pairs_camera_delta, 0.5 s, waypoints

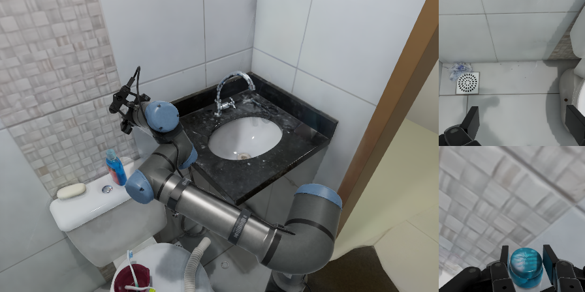R -305 -110 942, -55 -12 82, 46 -87 18, 37. L -585 439 656, -29 39 87, 80 -40 45, 87. Camera 701, 1 -74 -68

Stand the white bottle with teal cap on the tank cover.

R: position x=-5 y=+57 z=+29 rotation rx=-11.6 ry=-11.4 rz=+26.0 grip=-36 | L: grip=+1
